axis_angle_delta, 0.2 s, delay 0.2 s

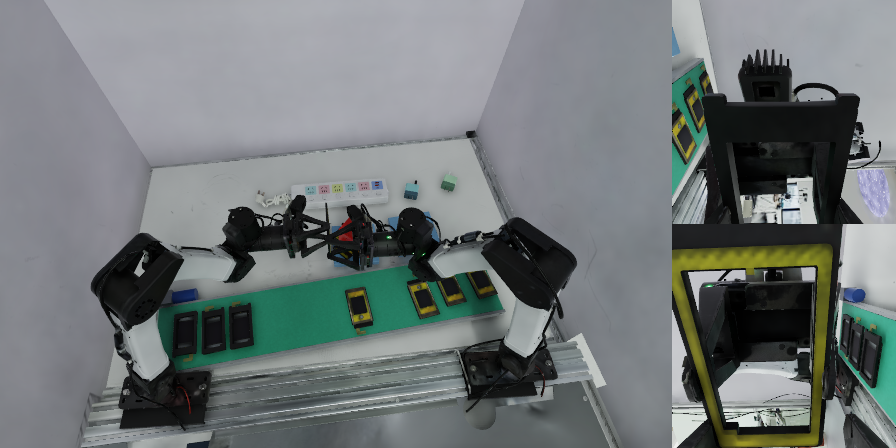R 246 -5 214, 0 100 -1, -1 -1 -100, 71. L 281 12 221, 1 -100 2, -1 2 100, 56. Camera -180 -6 967, 55 -1 -84, -6 -100 -3

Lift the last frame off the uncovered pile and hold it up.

right position: 0.7 -2.5 -0.1; rotation: -0.70 -0.24 0.68 1.8; gripper: 7.1
left position: 0.0 0.1 -0.4; rotation: 0.46 0.83 0.31 0.7; gripper: 4.1
